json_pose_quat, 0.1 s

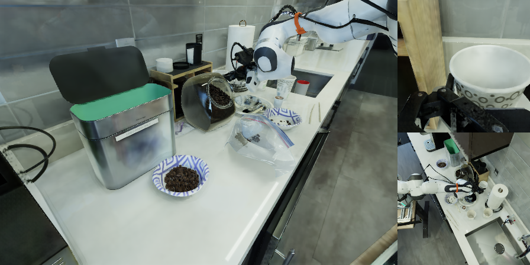R 885 36 112, 85 43 -31, 45 -89 0, 82. Camera 78 559 412, 74 -38 -55, -45 -89 0
{"arm": {"position": [0.885, 0.036, 0.112], "rotation": [0.138, -0.788, -0.187, -0.570], "gripper": 0.082}}

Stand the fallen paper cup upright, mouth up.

{"arm": {"position": [0.888, 0.031, 0.112], "rotation": [0.131, -0.789, -0.183, -0.571], "gripper": 0.083}}
